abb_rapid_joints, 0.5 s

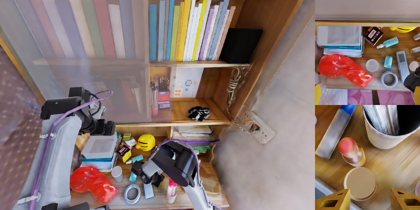R joints 54 122 54 -27 33 100, 241 -26 98, 40 -37 -84, -69 -72 -1, 37. L joints 13 77 97 -82 5 12, 276 257 475, 47 2 -88, 0 -100 -2, 93. Camera -83 21 872, 82 -5 -57, -4 -100 3
T_ROB_R: MoveAbsJ [54.2,121.5,54.0,-27.2,32.8,99.7], vmax, fine, tool0;
T_ROB_R: g_MoveTo 36.7;
T_ROB_L: MoveAbsJ [13.0,76.7,97.0,-82.5,5.2,12.1], vmax, fine, tool0;
T_ROB_L: g_MoveTo 93.0;

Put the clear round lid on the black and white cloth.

T_ROB_R: MoveAbsJ [52.7,135.9,66.5,-30.2,30.4,111.1], vmax, fine, tool0;
T_ROB_R: g_MoveTo 73.3;
